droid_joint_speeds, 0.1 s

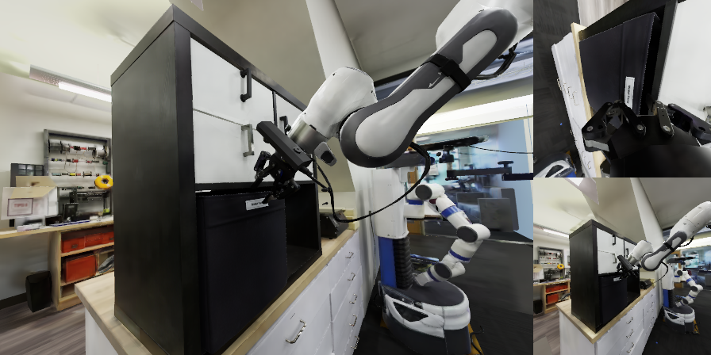R joints -14 10 14 -117 -26 175 115, 746 22 362, 75 -2 -67, 67 -2 75, 52. Camera 443 430 379, 57 -82 5, -82 -57 -6

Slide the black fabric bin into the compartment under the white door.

[0.04, 0.05, -0.04, 0.04, -0.05, 0.02, 0.04, 0.41]
